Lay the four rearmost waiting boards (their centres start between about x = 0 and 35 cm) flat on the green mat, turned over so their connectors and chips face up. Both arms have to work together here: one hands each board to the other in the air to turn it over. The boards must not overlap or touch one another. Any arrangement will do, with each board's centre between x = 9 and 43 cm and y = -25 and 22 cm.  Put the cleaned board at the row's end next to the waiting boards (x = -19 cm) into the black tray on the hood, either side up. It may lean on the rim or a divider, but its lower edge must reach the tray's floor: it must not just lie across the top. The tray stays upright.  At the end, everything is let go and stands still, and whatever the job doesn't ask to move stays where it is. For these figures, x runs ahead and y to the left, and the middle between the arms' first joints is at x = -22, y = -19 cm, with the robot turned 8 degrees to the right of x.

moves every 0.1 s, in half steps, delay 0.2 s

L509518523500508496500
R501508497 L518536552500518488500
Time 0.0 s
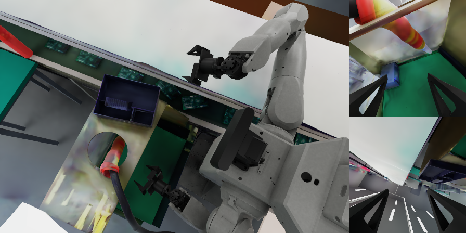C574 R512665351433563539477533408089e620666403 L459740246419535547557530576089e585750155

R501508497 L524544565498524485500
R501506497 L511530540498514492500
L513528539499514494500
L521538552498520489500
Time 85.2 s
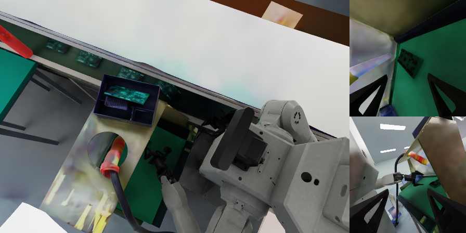C574 R547765305415470456447542573089e664739259 L466788280456551574561577483089e540751143

L539490487505508465500
L539488487505508465500
L540488486505506465500
L542488485507508464500
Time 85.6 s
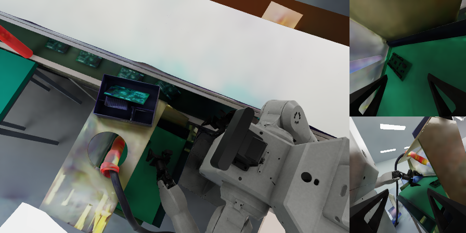C574 R547765305415470456447542573089e664739259 L474786278474558577579559483089e541749140

L544486484508508465500
L543486482506508466500
L543484482507508464500
L543482482507510464500
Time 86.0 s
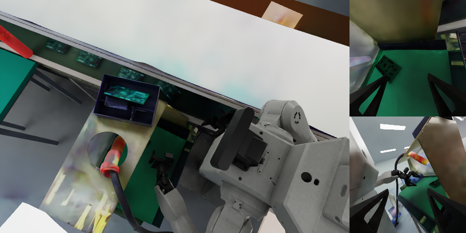C574 R547765305415470456447542573089e664739259 L482783275493558581590538481089e542747138

L539482480508510465500
L541480479509510467500
L540480477508508465500
L541482474508510465500
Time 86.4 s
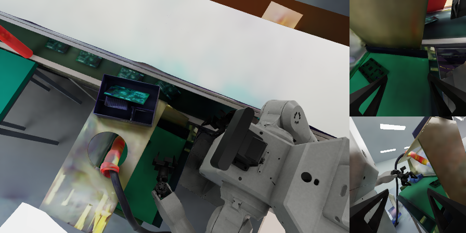C574 R547765305415470456447542573089e664739259 L490779272513553584596515476090e543745135

L538480473508510465500
L537478472508510465500e518492492
L536478470508510465500e521492492
L534478471509508464500
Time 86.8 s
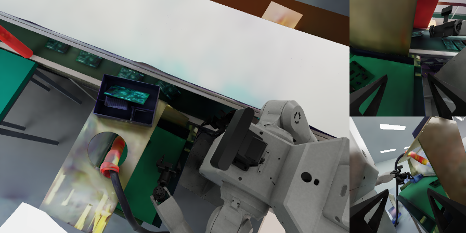C574 R547765305415470456447542573089e664739259 L499773268532541585595493468090e545743133

L533474469510508466500
L529474467510508466500
L516486479505504481500
L505502493500500493500
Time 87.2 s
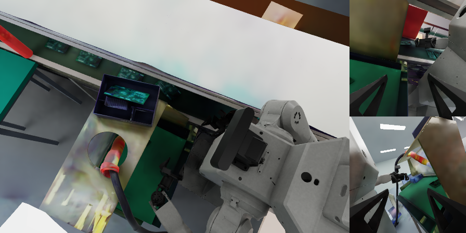C574 R547765305415470456447542573089e664739259 L506766262546525585588474460090e548741131

L499504498
L499504498
L499504498
L499504498
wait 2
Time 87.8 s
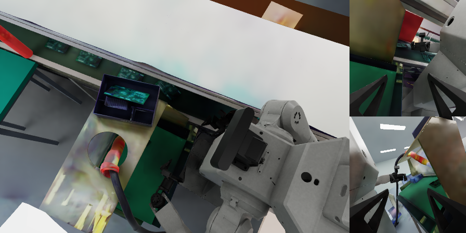C574 R547765305415470456447542573089e664739259 L508765260549520585585469458090e549740130

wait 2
R499498505500504500500e500500500
R486492520498512504500e495504499
R473486541496524509500e487510498
R460478563492534514500e478518499
R454474584488544519500e471522498
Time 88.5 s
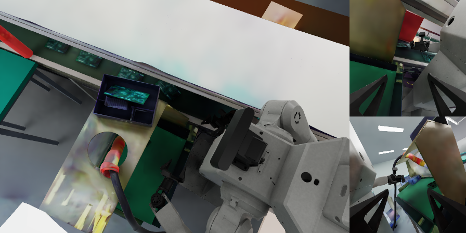C574 R545764308413468462451542576089e663740259 L508765260549520585585469458090e549740130

R456472604482554520500e467526498
R465474622475562521500e461526497
R478480633467566524500e457528497
R491494644460568523500e453530499
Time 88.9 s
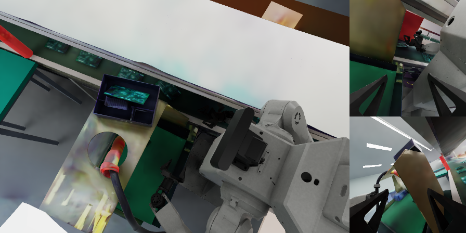C574 R537759328411454499475547585089e658744259 L508765260549520585585469458090e549740130

R506512647452568521500e451532499
R523532639445568520500e449530500
R535556623440566521500e448528498
R539580602436562521500e447528501
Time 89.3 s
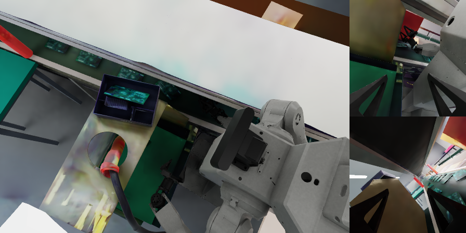C574 R538760359433452556507571570089e649750259 L507765260549520585585469458090e549740130

R537598580433556520500e447526501
R530608552433548520500e450524501
R524612525437544518500e454520501
R514608504440536516500e459516501
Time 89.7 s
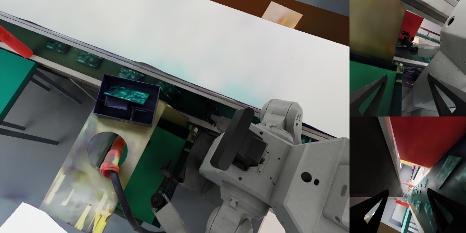C574 R547778380473483595516596522089e640755259 L507765260549520585585469458090e549740130

R503596489446528515500e463514500
R499576482457522513500e469510499
R496556481468516509500e477508500
R495532487482510506500e487504501
